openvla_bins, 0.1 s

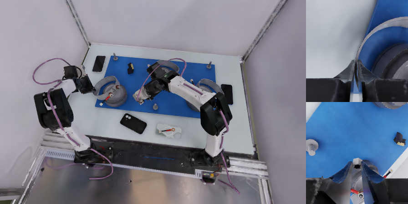R -23 -64 935, -53 25 81, -56 -82 -11, 17. L -372 -78 1044, 15 -12 98, 93 -33 -18, 5. Camera 937, -1 -47 -88

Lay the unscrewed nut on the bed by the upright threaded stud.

137 131 129 124 139 127 0 128 128 128 128 128 128 0
